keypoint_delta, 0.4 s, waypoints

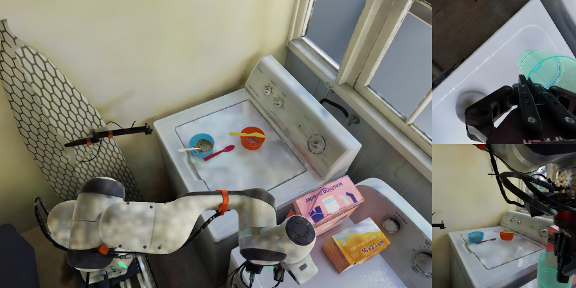R 196 1007 271, 1 100 5, 24 -5 97, 4. Camera 1178, 0 80 60, 100 0 0

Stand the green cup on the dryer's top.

R499527497502500507499500498
